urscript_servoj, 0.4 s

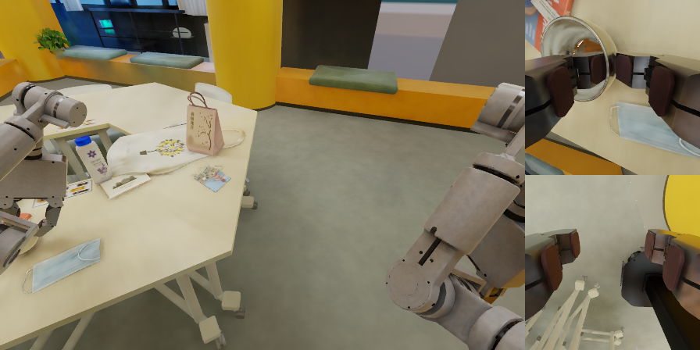R joints 154 -108 -63 -99 120 -142 -144, 360 -441 63, 1 0 -100, -100 -1 -1, 101. L joints -151 -71 123 -53 -18 118 -32, 556 724 49, -19 38 -91, 39 -82 -42, 19. Torso joints 193. Base. Camera 60 0 677, 78 1 -63, 0 -100 -1
servoj([2.6852, -1.8805, -1.0957, -1.7231, 2.1017, -2.4750, -2.5055]) # right
rq_move(0) # right
servoj([-2.6306, -1.2312, 2.1544, -0.9245, -0.3110, 2.0565, -0.5663]) # left
rq_move(208) # left
set_torso([0.193])
set_base([0.000, 0.000, 0.0000])

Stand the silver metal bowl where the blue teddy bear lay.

servoj([-2.6159, -1.2312, 2.1544, -0.9230, -0.3110, 2.0449, -0.5666]) # left
rq_move(200) # left
set_base([0.000, 0.000, -0.0006])
